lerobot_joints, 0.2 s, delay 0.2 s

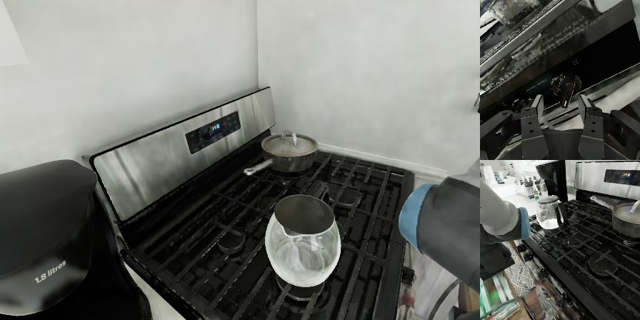R joints -303 -50 119 -96 -47 -126, 90 -413 -47, 93 17 -33, -4 -84 -54, 45. Camera 218 364 485, 55 -69 -47, -80 -59 -6
{"j1.pos": -303.4, "j2.pos": -49.8, "j3.pos": 119.3, "j4.pos": -96.3, "j5.pos": -47.0, "j6.pos": -126.1, "grip.pos": 53}

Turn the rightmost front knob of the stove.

{"j1.pos": -300.0, "j2.pos": -67.3, "j3.pos": 126.1, "j4.pos": -110.5, "j5.pos": -55.8, "j6.pos": -110.0, "grip.pos": 53}
